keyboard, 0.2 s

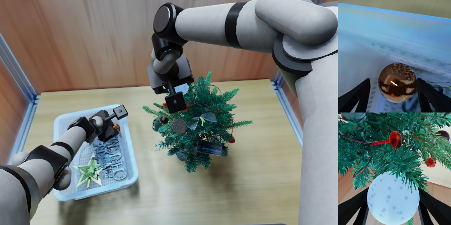R 31 505 506, 30 89 34, -93 36 -11, 57. L -216 842 603, 24 84 49, 52 31 -80, 59. Camera 882, 1 78 63, 100 -1 0

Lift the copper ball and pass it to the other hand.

R> d1 f7 x10 L> f1 w1 x20
